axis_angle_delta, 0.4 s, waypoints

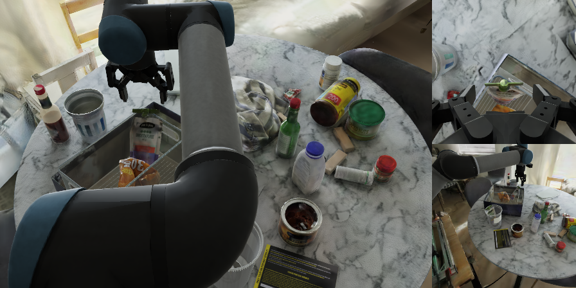R 848 -83 172, 0 1 -100, -40 -92 -1, 79. Camera 146 -10 806, 62 -22 -76, -33 -94 0

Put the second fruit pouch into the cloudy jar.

position: 0.3 -0.1 -2.5; rotation: -0.30 0.33 -0.90 1.1; gripper: 7.9
